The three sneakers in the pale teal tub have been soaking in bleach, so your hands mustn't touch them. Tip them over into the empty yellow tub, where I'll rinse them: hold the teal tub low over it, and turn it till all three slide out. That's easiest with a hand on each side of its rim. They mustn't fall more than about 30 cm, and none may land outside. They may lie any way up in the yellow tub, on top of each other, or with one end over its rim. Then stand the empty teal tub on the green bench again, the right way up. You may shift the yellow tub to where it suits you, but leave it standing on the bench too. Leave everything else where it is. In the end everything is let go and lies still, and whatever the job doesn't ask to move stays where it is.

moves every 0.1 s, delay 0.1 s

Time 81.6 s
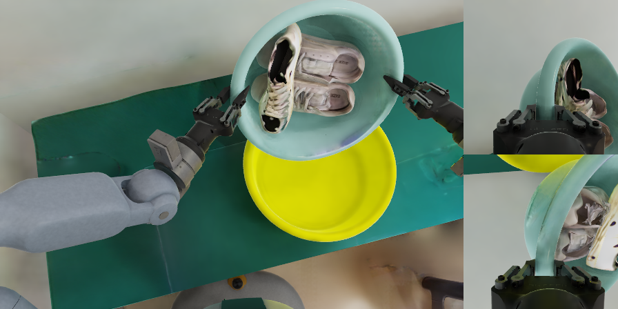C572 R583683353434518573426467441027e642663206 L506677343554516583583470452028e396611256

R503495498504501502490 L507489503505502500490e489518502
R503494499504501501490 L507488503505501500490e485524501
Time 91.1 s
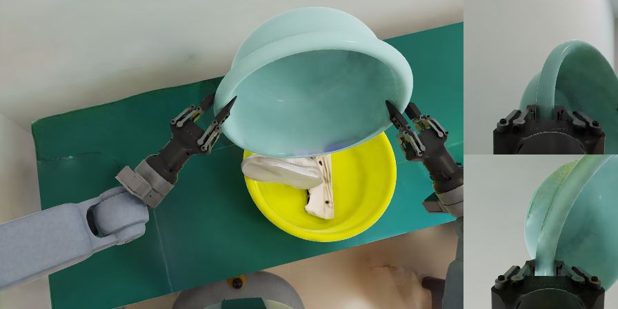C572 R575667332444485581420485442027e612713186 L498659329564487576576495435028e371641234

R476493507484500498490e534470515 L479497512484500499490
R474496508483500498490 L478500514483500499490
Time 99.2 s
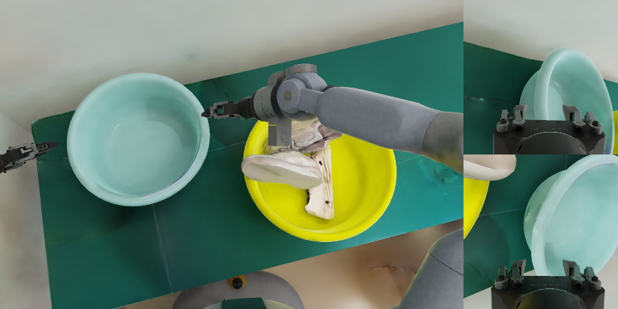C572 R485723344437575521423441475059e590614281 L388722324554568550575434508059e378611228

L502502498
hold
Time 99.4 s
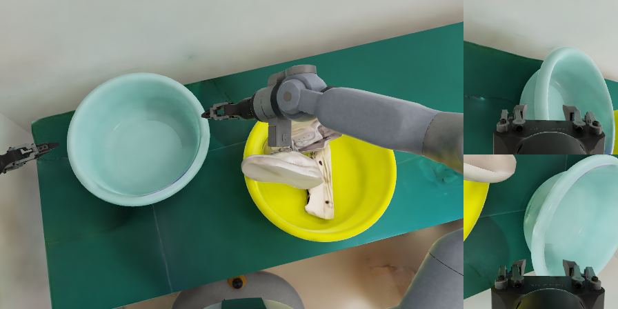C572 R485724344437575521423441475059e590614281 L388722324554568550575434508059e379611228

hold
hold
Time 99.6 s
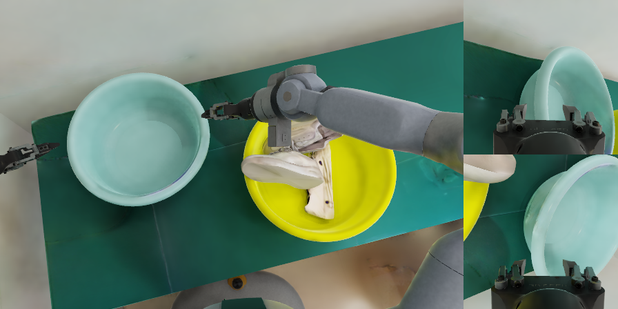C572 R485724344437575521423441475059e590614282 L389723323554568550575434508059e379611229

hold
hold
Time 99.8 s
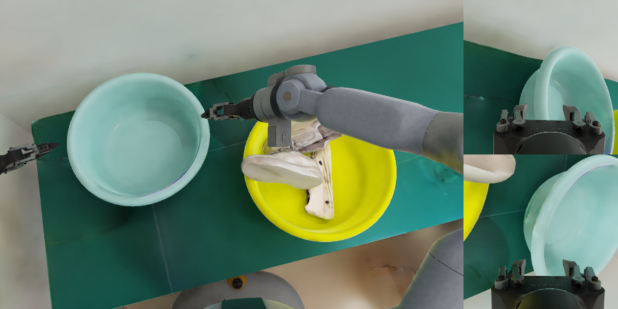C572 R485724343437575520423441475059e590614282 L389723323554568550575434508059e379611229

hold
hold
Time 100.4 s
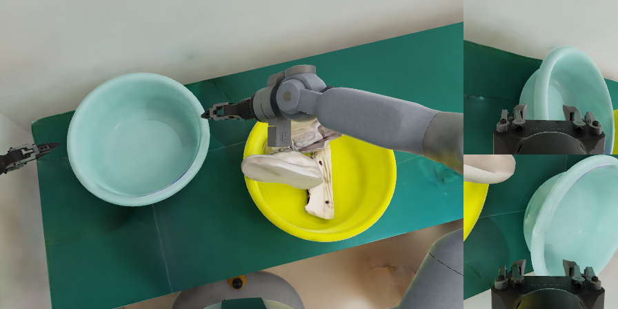C572 R485724343437575520423441475059e590614282 L389723323554568550575434508059e379611229

hold
hold
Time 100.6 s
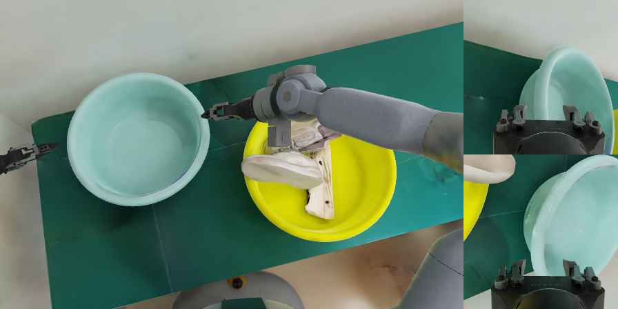C572 R485724343437575520423441475059e590614282 L389723323554568550575434508059e379611229

done
